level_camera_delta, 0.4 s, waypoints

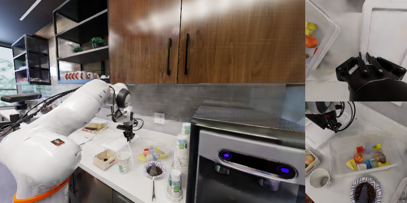R -216 495 985, 2 100 0, -87 2 49, 20. Camera 558, 0 10 99, 100 -2 0

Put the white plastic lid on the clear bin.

R520397473500510503480
